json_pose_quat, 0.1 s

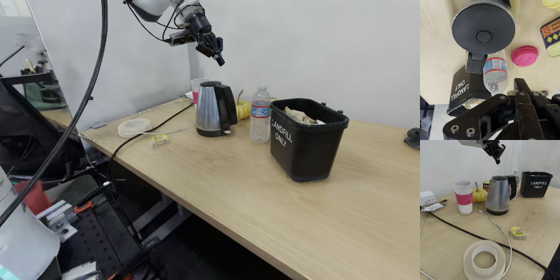R 664 146 256, 12 -59 -80, 99 12 6, 0. Camera 121 -400 356, 57 67 -47, 74 -67 -6
{"arm": {"position": [0.664, 0.146, 0.256], "rotation": [0.256, 0.636, 0.704, -0.187], "gripper": 0.000}}

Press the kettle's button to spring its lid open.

{"arm": {"position": [0.646, 0.151, 0.265], "rotation": [0.274, 0.603, 0.720, -0.208]}}
